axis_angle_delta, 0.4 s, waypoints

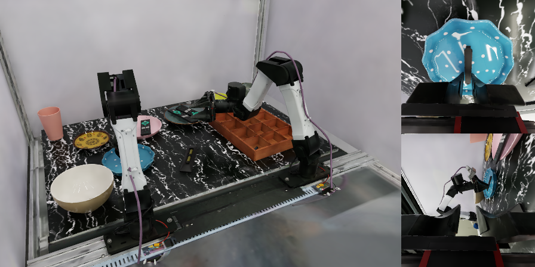R 377 -36 155, 35 94 0, 0 -1 -100, 39. L 356 250 26, 25 -11 -96, -37 -93 1, 16. Camera -633 421 705, 78 -37 -51, -44 -90 0

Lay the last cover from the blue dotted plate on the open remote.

right position: 0.0 0.0 0.0; gripper: 4.0
left position: 0.1 0.0 2.6; rotation: 0.86 0.50 0.13 0.4; gripper: 0.3
